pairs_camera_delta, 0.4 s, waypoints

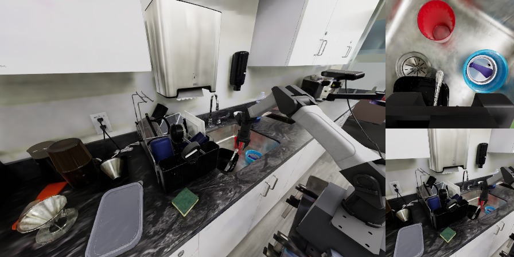R 326 135 815, 11 75 65, 90 20 -39, 27. Camera 620, -1 -88 -47

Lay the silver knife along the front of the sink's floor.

position x=-52 y=+21 z=+7 rotation rx=-1.1 ry=+12.2 rz=+4.8 grip=+4
